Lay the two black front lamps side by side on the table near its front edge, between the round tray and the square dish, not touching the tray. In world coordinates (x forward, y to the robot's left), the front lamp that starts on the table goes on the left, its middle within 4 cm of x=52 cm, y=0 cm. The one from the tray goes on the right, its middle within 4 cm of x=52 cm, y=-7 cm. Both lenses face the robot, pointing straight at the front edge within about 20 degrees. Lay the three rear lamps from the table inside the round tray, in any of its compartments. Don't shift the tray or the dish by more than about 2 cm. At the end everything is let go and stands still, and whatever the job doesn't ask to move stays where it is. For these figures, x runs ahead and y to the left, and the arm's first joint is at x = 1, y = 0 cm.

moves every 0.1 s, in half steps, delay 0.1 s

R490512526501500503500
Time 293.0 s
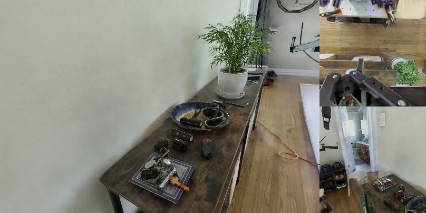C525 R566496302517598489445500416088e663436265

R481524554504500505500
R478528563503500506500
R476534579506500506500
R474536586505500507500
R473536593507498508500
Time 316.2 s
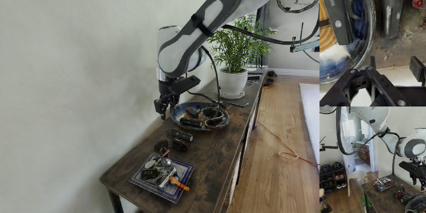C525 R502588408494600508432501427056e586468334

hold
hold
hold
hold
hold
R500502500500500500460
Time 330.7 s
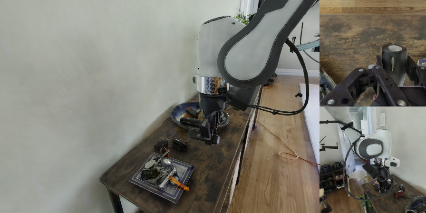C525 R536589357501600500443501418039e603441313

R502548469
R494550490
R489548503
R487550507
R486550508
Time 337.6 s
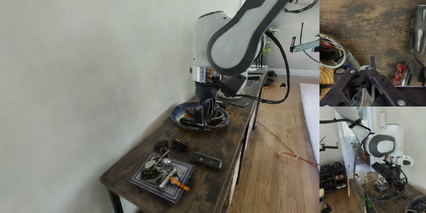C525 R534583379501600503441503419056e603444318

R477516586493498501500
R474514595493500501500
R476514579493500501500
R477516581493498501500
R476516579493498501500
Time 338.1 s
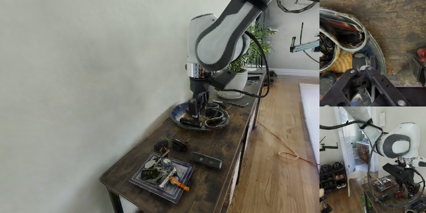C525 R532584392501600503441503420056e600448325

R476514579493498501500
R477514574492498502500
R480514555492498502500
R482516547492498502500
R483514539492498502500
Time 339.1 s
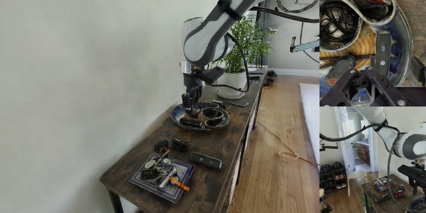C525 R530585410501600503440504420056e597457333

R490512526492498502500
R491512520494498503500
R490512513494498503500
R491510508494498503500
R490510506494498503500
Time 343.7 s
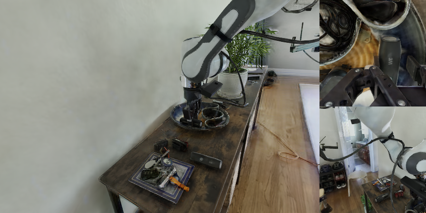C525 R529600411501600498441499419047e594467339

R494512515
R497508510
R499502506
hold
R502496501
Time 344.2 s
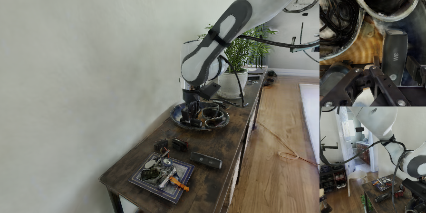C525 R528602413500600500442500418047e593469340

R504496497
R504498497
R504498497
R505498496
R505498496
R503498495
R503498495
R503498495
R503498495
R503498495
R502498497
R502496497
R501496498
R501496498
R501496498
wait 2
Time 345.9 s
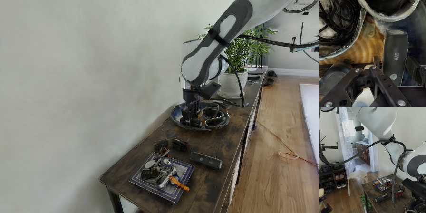C525 R529602413500600500443500418047e593469340

R500500500500502500460
R500500500500502500460
R500500500500502500460
R500500500500502500466
R498500499500502500469
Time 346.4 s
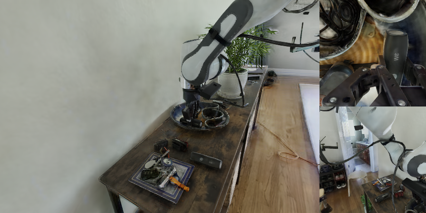C525 R529602413500600500443500418031e593468340

R498500499500502500469
R498500499500502500469
hold
hold
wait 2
R499460497
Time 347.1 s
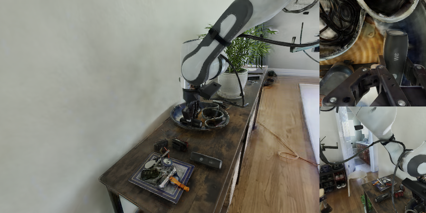C525 R529602413500600500442500419031e593468340

R500420496
R512394463
R524382424498498499490
R536410396
R540444380
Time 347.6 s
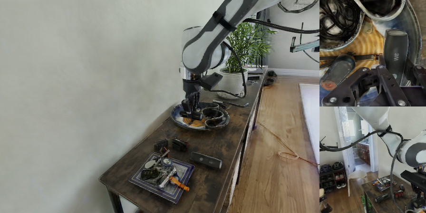C525 R529588408500600502442502418031e596459334

R541472378
R531488409
R527494416
R524496417
R523494410
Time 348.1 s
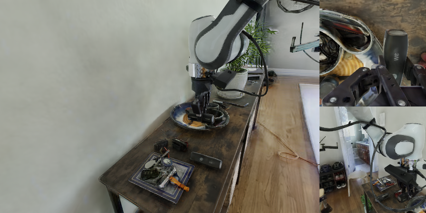C525 R536585390502600500443501418031e601448324

R516492426
R515504428502498505490
R515520428
R515534424
R510528441
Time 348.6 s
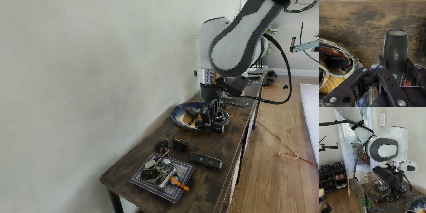C525 R541589376502600500443501418031e603444319

R501536462
R495538484
R491542495
R488546500
R486544504
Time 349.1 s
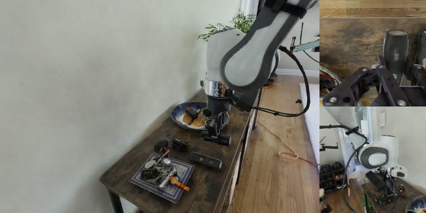C525 R544595370501600499443500418031e602444319

R484540507
R483534509
R482530511
R483528513
R482526515
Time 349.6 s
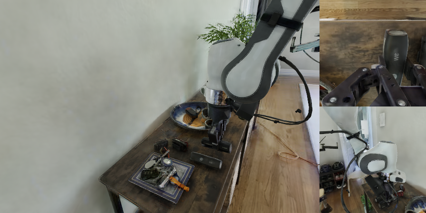C525 R544601368501600499442500418031e600447322

R482526515
R481522517
R479516516
R479512518
R479508518
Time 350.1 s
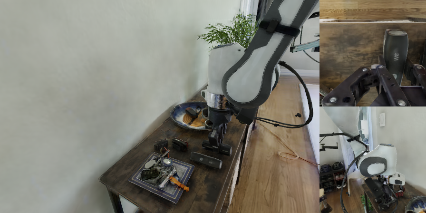C525 R544603368501600499442500418031e599448323

R479508518
R480508519
R482508515
R488508509
R494506506
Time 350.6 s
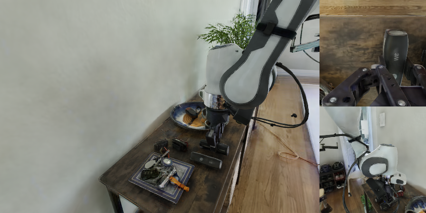C525 R542604370500600500443500418031e598449324

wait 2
R501496498
R503496499
R503496499
R503496499
R503496499
R503496499
R503496499
R502496497
R502496497
R502496497
R502496497
R502496497
R504498497
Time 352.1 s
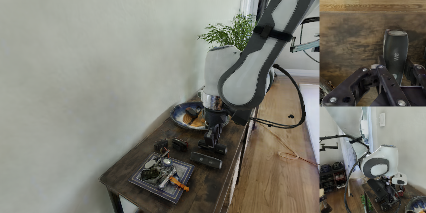C525 R541604371500600501443500418031e597450324

R505498496
R504500497
R502500497
hold
hold
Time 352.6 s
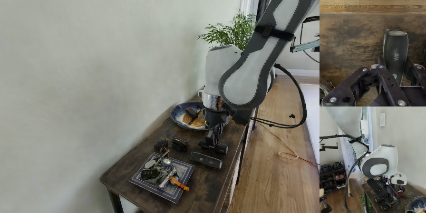C525 R542604370500600501443500418031e598450324

R500500500498498499518
R500500500498498499518
R500500500498498499518
R500500500498498499511
hold
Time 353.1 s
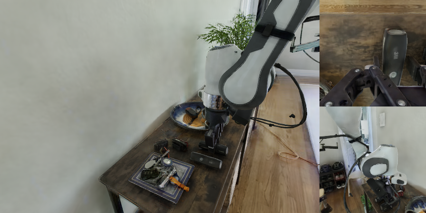C525 R542604371500600501443501418049e598450324

hold
hold
hold
hold
hold
hold
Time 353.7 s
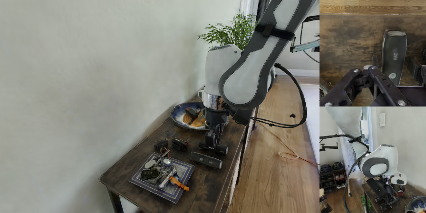C525 R542604370501600500444500417049e598449324

R498500503
R496468503
R496436503
R469414510502506501500
R444402514502512501500
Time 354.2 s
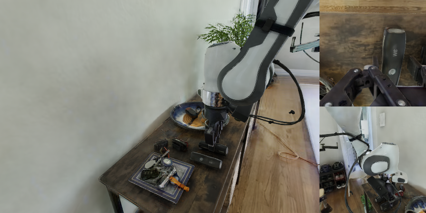C525 R541599371501600500444500417049e599448322

R421426518502516501500
R406456516500520500500
R410484513497520501500
R411504512497520501500
R418518516497518501500
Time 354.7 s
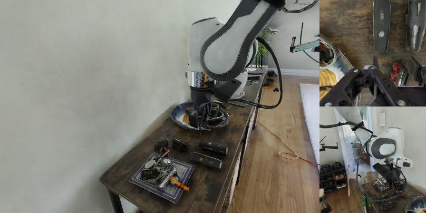C525 R528586375501600501438501421049e599446320

R424522517498516499500
R432524515498516499500
R446522511498514499500
R456520509500512500500
R461518508500510500500
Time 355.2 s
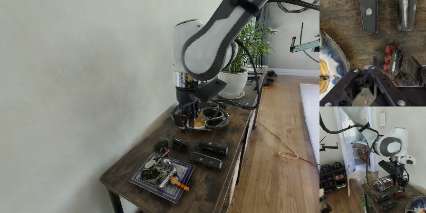C525 R518587377501600500434501425049e595450322

R467516506500510500500
R468514505500510500500
R468514505500510500500
R469514503500510500500
R470516504500510500500
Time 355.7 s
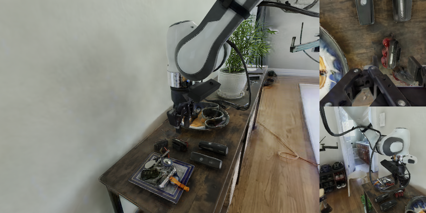C525 R514587379500600500432500426049e593453323

R477516501498508499500
R482516499498506499500
R485516498500506500500
R488516498500506500500
R488516498500506500500
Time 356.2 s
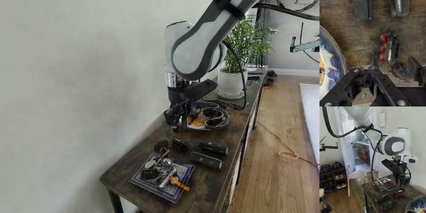C525 R512587380500600500432500427049e591454323

R488514498500506500500
R489514499
R491510500
R495506502
hold
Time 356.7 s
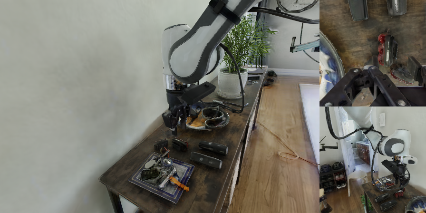C525 R511589379501600500430500429049e590455323

hold
hold
hold
hold
hold
R501526498500500500511
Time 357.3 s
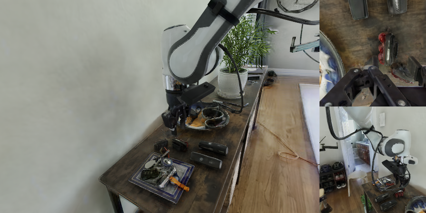C525 R511589379501600500430500429049e589456324

R501548498500500500511
R501554498500500500508
R499560502
R498554503
R495548504
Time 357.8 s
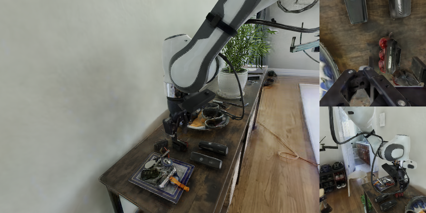C525 R512597378501600499430500429060e587459325

R494540506
R493530505
R493524508
R494522506
R494522506
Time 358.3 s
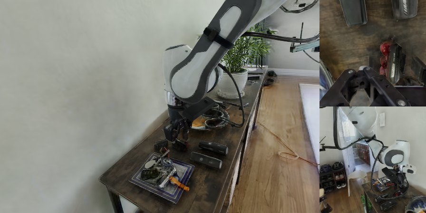C525 R512603378501600499430500429060e585462327

R494522506
R494524506
R494520506
R495514504
R495508504
